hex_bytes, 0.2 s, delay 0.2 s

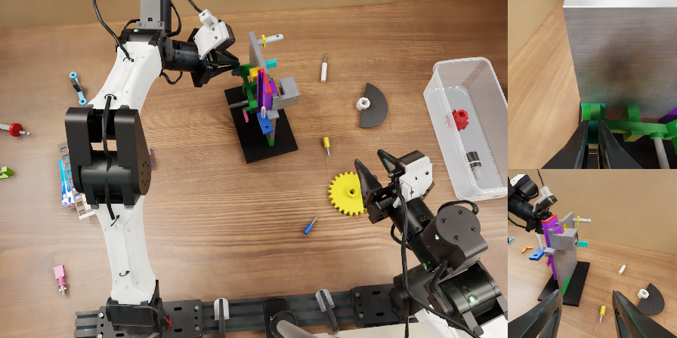R 194 650 273, -42 14 90, 91 0 42, 42. L -49 739 539, 83 51 25, 29 0 -96, 9. Camera 891, -1 93 37, 100 1 0

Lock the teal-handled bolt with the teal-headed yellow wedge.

8008008008008008008E97DA800813800800800F05
